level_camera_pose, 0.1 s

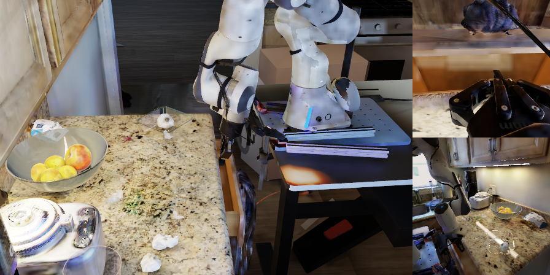R 53 833 1223, -23 97 -9, 6 -8 -100, 0. Camera 796, 0 51 86, 100 0 0
R513708556477597491506492400000

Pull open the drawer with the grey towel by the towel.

R514715556479597492506493400000
